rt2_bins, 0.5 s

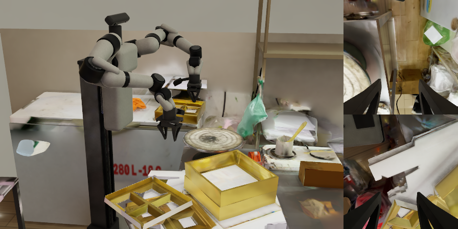R 337 -188 190, 2 1 -100, 99 -10 2, 44. L 311 230 239, 3 2 -100, -20 98 2, 47. Camera 904 -1637 865, -34 88 -34, 93 36 0

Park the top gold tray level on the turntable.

0 217 111 130 155 128 44 127 98 201 128 125 130 236 114
